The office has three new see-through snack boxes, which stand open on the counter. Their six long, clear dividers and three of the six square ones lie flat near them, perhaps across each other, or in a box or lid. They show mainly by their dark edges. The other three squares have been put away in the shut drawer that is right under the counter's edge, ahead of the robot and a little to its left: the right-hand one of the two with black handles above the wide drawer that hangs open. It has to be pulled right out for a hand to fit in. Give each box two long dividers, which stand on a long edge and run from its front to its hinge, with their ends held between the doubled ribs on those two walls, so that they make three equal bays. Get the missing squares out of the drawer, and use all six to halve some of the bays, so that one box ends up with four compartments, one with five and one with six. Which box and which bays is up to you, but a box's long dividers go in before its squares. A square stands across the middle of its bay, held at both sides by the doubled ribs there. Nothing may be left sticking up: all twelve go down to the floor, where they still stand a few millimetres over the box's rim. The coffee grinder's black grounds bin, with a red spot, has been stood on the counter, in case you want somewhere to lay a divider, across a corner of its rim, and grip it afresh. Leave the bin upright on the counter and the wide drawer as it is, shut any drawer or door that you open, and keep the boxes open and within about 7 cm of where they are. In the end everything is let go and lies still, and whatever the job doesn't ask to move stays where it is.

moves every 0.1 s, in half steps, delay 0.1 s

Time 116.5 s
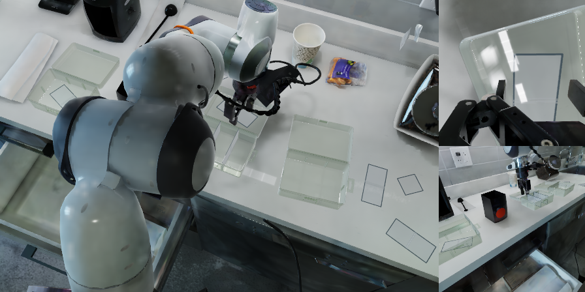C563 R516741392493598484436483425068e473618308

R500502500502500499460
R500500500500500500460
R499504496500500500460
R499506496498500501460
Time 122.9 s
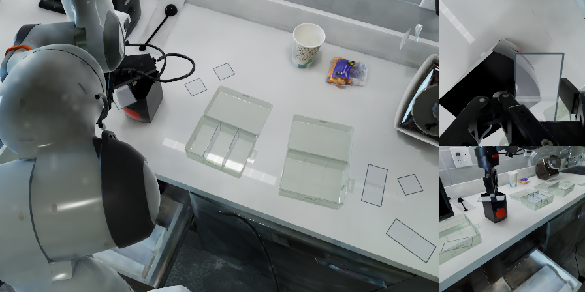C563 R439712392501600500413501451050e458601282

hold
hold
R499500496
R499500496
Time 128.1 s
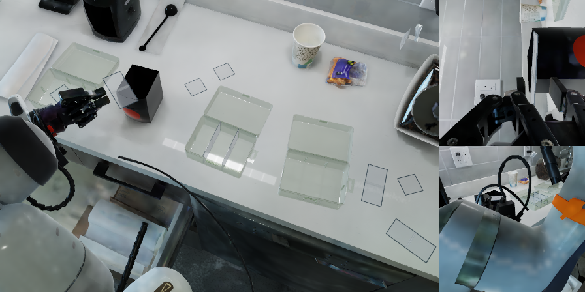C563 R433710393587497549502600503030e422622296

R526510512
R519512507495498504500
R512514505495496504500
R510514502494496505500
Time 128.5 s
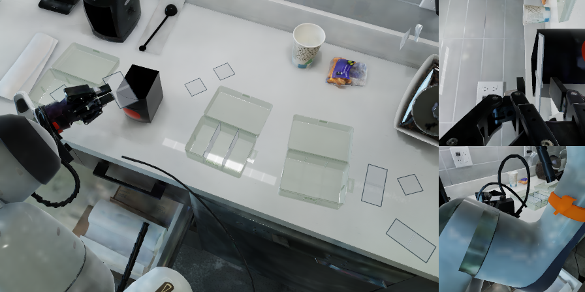C563 R435710394587496549503600503030e422622296

R508514501495496507500
R508514501495496507470
R508512501495496507470
R507508499497498505473
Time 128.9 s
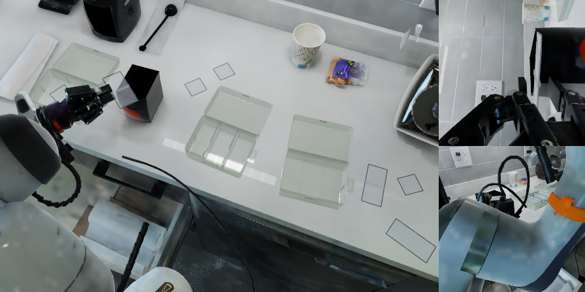C563 R435711395587497550502600502018e422622297

R506502498497498505482
R505498496498500504491
R500500494
R500500494
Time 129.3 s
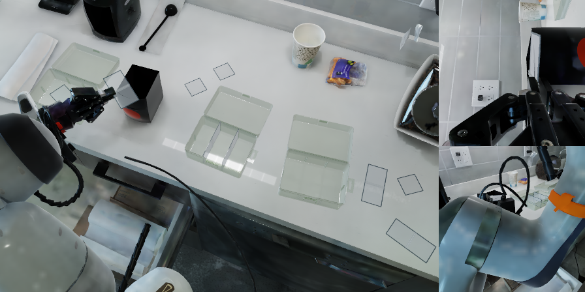C563 R436711395587499550500600502004e423621297

R499500496
hold
hold
hold
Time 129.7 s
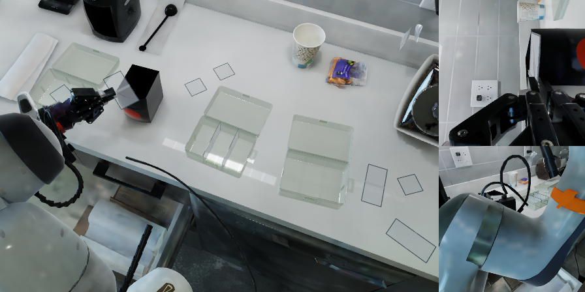C563 R436711394586500550500600501004e424619295

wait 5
R489482491
R477464486498500501496
R476432484487500522496
R478402484475500538496
R487384488464500556496
R496374490459498565496
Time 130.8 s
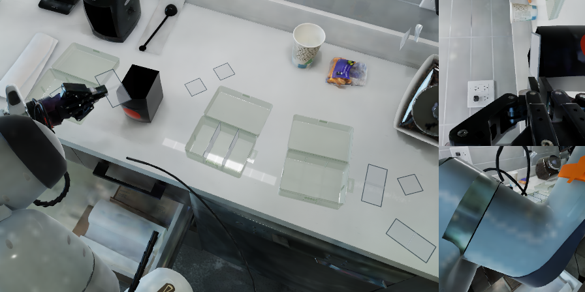C563 R431703393586516548485599494004e431613290

R506394489464496559496
R508420488470494548496
R507462486480494528496
R501496489486494512496
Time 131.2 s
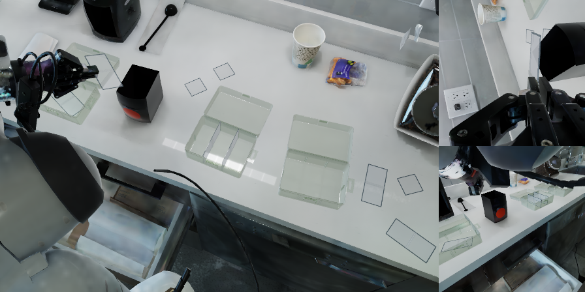C563 R431686392577547543457588480004e444602278

R499516493491496502496
R497522497493496498496
R500518500496496498496
R500514503
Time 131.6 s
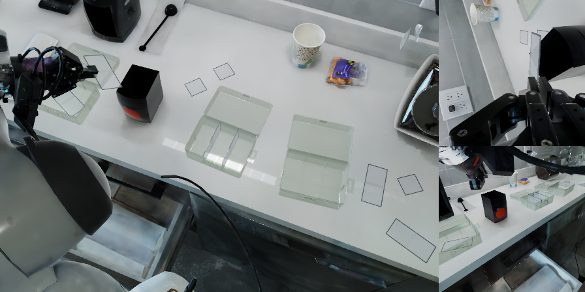C563 R431687391576549543456587478004e447600276

R501510504
R500504506
R500502506
R500500506
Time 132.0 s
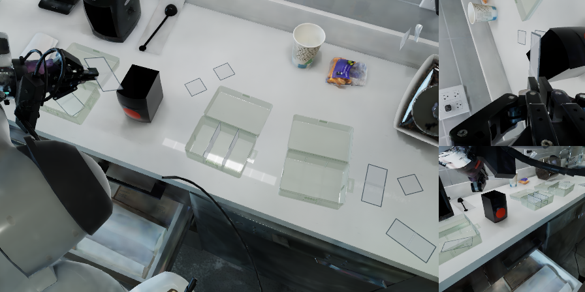C563 R431688391575550544457587476004e447600276

R500500506
R500498506
R500498506
R500496506
R500496506
R500496506
R500496506
R498498504
hold
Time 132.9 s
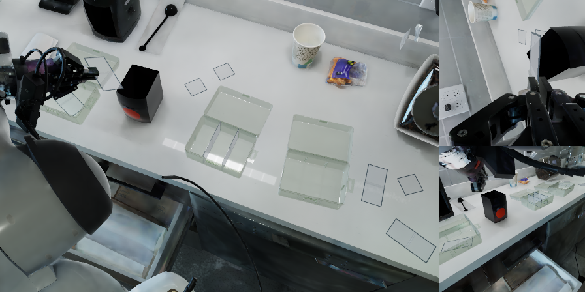C563 R431688391575549544457587476004e447600276

hold
R507502499498502501496e500500503
R528508499495508504496e505500503
R561518500491516508496e514500507
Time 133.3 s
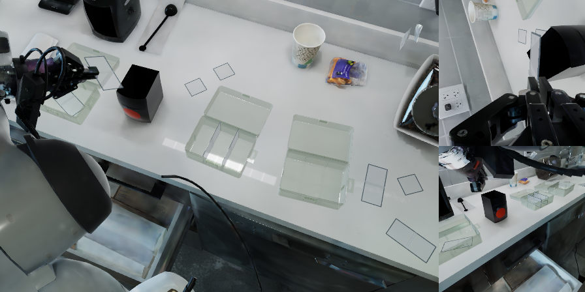C563 R432688392576549543457587477004e447601277

R597530498486526515496e522500510
R631544492482536521496e530498513
R656552483480546528496e539498514
R673556473479552534496e546498510
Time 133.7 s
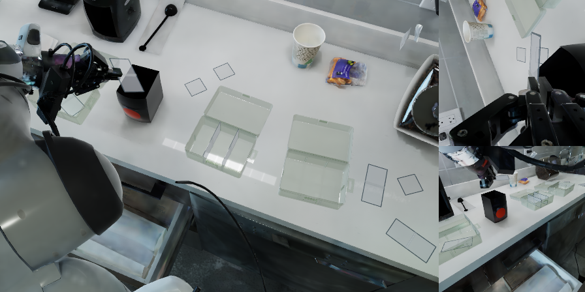C563 R450693392577557527447582478004e451601279

R684556461480558541496e552496508
R689554449484562546496e557496501
R691550436491566550496e560494495
R689546427496568554496e560494487
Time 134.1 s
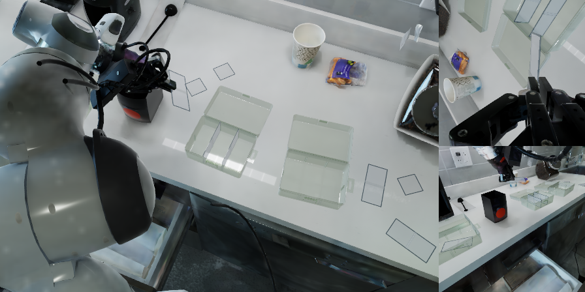C563 R483702387568573498427568492004e459601281

R685538417502570554496e561492478
R679530410509570553496e560492471
R675522405515572551496e556490464
R667514402521572548496e549490459
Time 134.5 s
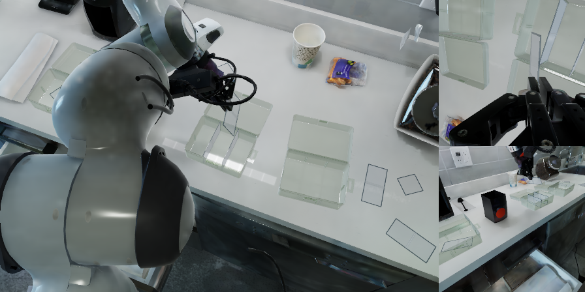C563 R516709376542588479414546523004e469601280

R655508398527570543496e543490455
R644500400530568537496e536490453
R633494400533564532496e529490451
R620492400532560528496e522490452
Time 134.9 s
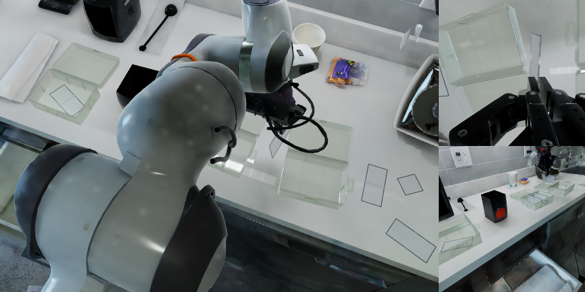C563 R545710361516597481422524558004e478600276

R604490403533556522496e514490453
R585488412529548517496e507490457
R562488425525540513496e501492462
R536490441521532511496e495492467
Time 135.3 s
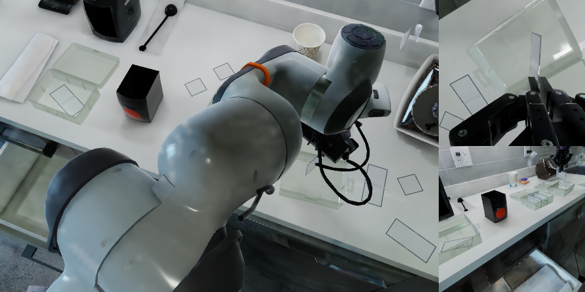C563 R565709347504600493439508579004e482600272

R510492462515522508496e489492475
R487496482510512505496e486492481
R473498494507506505496
R466498498504504505496
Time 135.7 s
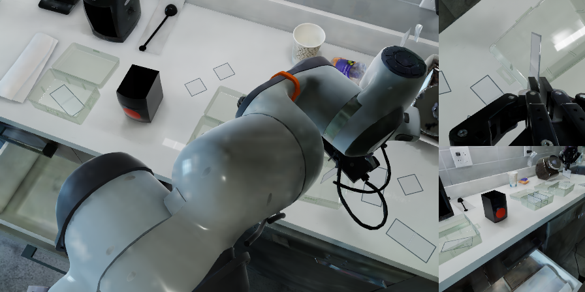C563 R571708342502600497446503584004e484600270

R466498498504504505496
R466498498504504505496
R466498498504504505496
R470498497
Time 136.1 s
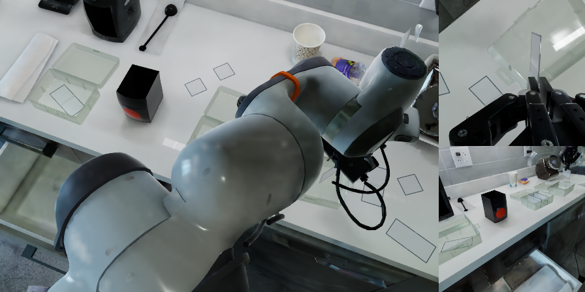C563 R570708343501600498446502584004e483599269

R479498497
R487498498
R494500500
hold
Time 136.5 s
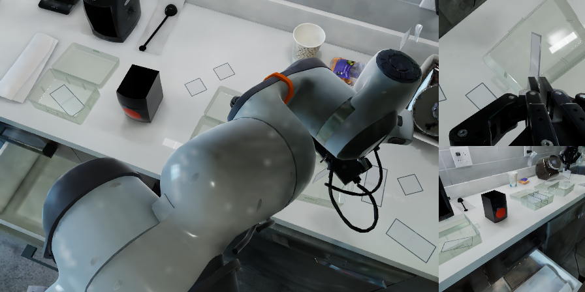C563 R566708342500600499447501585004e481599268

R504502502
R505502503
R505502503
R504502502
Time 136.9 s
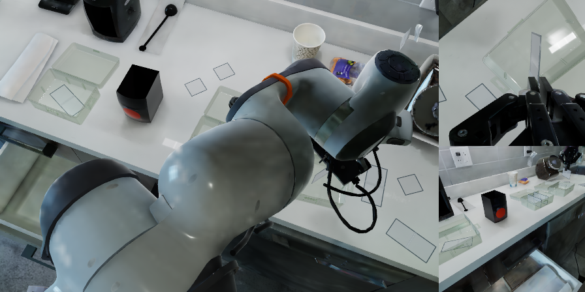C563 R566708342500600500447500585004e481599268

R504502502
R504502502
R504502502
R504502502
R504516502
R504530502
R504540502
R501544502
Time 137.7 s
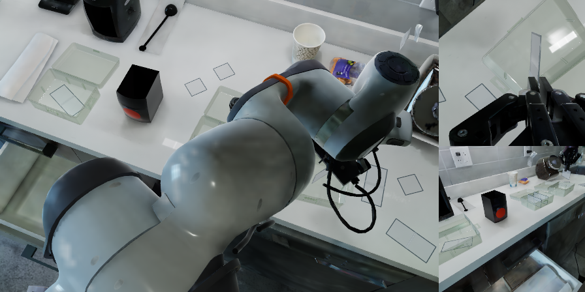C563 R567710342500600500447500585004e482599269

R500536500
R499528498
R499520498
R497516497
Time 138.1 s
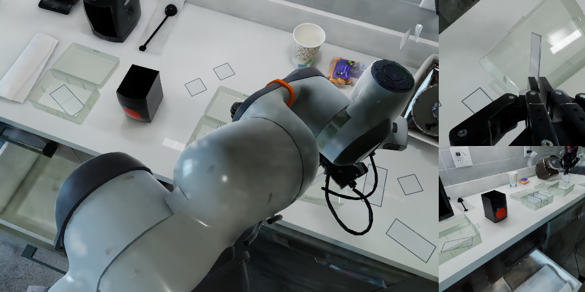C563 R567715343500600499447501585004e484600270

R497514497
R497512497
R497510497
R497506497
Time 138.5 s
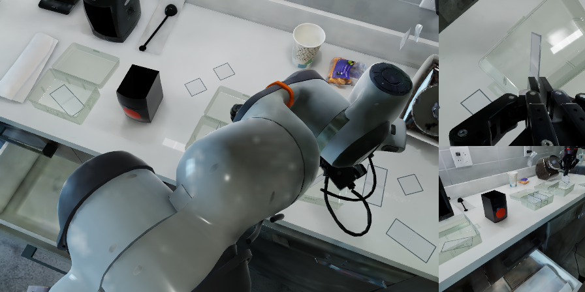C563 R567716342500600499447501585004e484600270

R499504498
R499504498
R499504498
R499504498
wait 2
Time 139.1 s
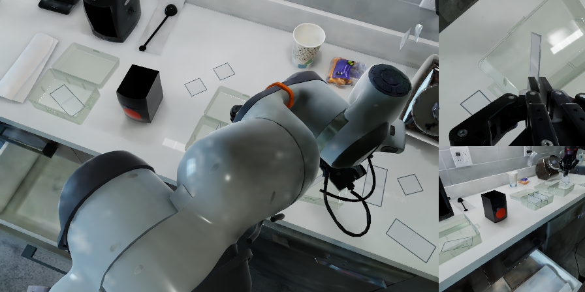C563 R567717342500600499447501585004e484600271

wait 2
R500506500
R502514499500500503496
R503522500
R504526502501500504496
R503524503
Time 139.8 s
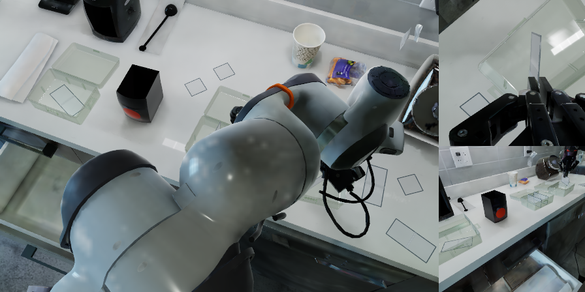C563 R567719342499600499448501585004e485601271

R503522503502500506496
R503514503502496506496
R503510503503494503496
R504504505503472503496
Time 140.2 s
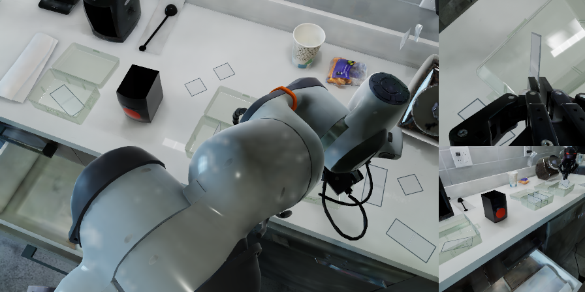C563 R567723342498600499448500586004e487601272

R502500506501452502496
R502498506501436502496
R502498506501430502496
R504498505501430502496
